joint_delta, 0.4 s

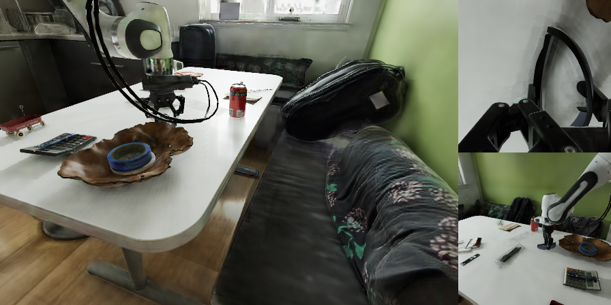R joints 1 49 10 -93 -10 143 -47, 672 112 11, 1 0 -100, -88 48 -1, 59. Camera 267 -510 327, 66 55 -51, 65 -76 4

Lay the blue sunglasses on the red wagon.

R498490501493501493499460
